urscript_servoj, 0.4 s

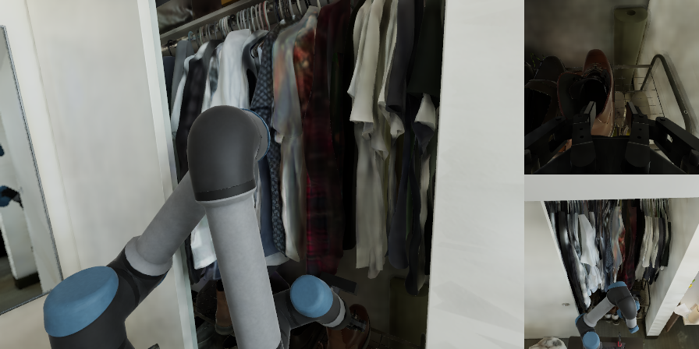R joints -244 -48 130 -197 -52 -52, 481 -337 -44, 70 -3 -71, -5 -100 0, 40. Camera -138 -540 494, 79 59 -18, 59 -81 -6
servoj([-4.2643, -0.8325, 2.2653, -3.4462, -0.9033, -0.9159])
rq_move(136)

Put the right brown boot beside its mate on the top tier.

servoj([-4.2508, -0.8090, 2.2410, -3.4578, -0.9071, -0.9034])
rq_move(135)
